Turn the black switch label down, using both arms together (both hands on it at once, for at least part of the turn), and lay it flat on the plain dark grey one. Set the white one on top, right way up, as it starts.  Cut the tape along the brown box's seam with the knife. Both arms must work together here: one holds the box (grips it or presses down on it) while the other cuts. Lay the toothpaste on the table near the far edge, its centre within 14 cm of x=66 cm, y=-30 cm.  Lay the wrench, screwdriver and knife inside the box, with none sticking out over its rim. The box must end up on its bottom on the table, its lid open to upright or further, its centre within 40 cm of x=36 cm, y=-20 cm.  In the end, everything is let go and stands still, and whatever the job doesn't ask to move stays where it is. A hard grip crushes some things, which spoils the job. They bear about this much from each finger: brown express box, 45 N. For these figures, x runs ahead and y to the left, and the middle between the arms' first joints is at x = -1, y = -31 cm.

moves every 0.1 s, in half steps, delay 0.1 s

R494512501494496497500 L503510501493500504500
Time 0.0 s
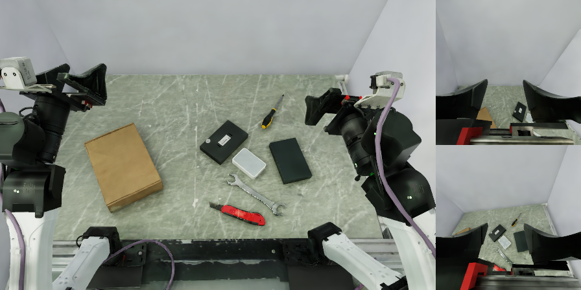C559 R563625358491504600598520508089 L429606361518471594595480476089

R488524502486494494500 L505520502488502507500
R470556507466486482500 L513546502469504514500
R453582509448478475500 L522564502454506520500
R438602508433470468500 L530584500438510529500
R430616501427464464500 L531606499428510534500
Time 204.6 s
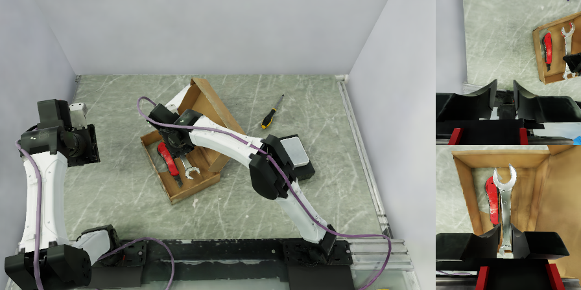C559 R468719379478587544587497549021 L407687351494587548599499515040

R510526522508500514490
R516538521506500511490
R512526518505498509490
R507520517506498506490
R502514512506498508490
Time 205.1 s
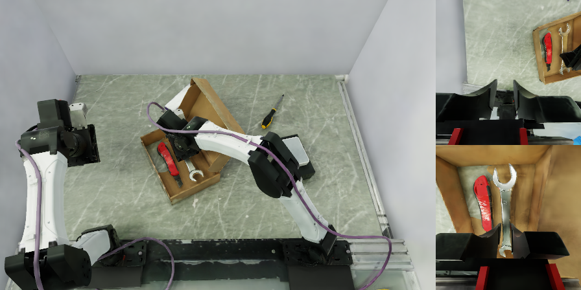C559 R471727381476586545588499548021 L407687351494587548599499515040

R500514509506498506490
R506522503
R506518503
R507520505
R510524502
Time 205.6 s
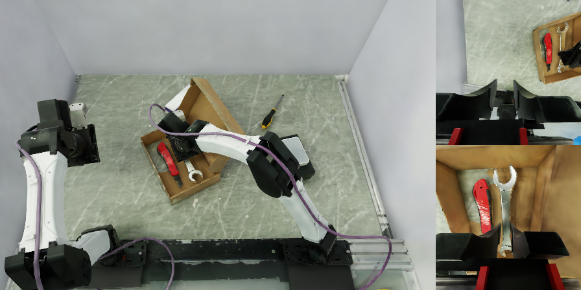C559 R470729382474585547588500548021 L407687351494587548599499515040

R512528501
R510526502
R510530502
R512530501
R513530500
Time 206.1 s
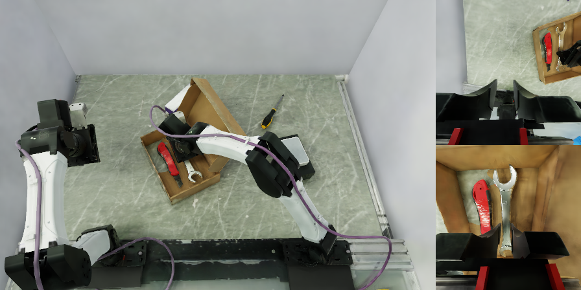C559 R469731382473584548588501548021 L407687351494587548599499515040

R515528499
R515526499
R515526499
R517528498
R516524496
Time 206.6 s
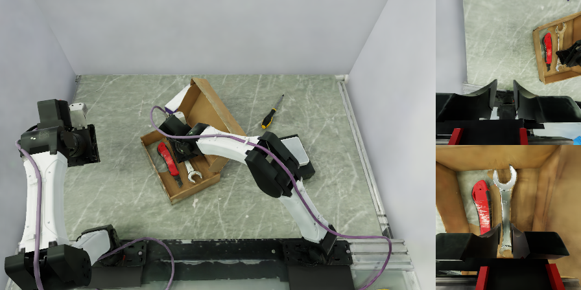C559 R470732382473584548587501549021 L407687351494587548599499515040

R510516497
R502506499
R500504500
R500504500
R500504500
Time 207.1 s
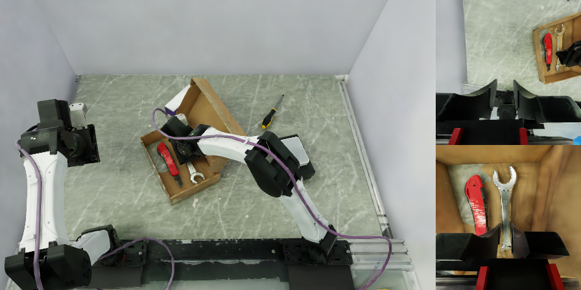C559 R471734382474584547587500549021 L407687351494587548599499515040

R500504500
R500504500
R502504499
hold
R500504500
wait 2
R502504499500500500515
R500502500500500500515
R502502499500500500514
R505504497
R509506495
R509506495
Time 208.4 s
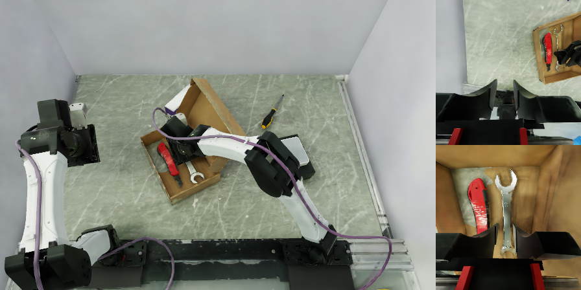C559 R470734382472584548587501549035 L407687351494587548599499515040

R509506495
R507504496
R507504496
R507502496
R504502495
R504494495
R503486496
R501456497
R498426501
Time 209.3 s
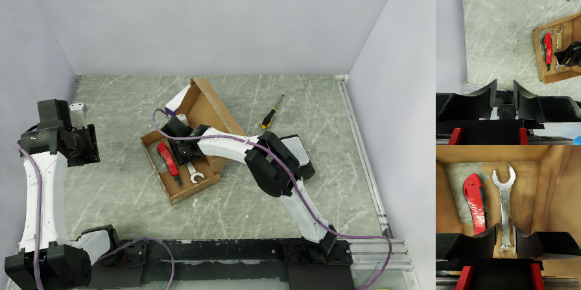C559 R472734382474585546587500549035 L407687351494587548599499515040

R498386501
R491350505503500505500
R492322511508502511513
R501312511510504515513
R526302515516512521510
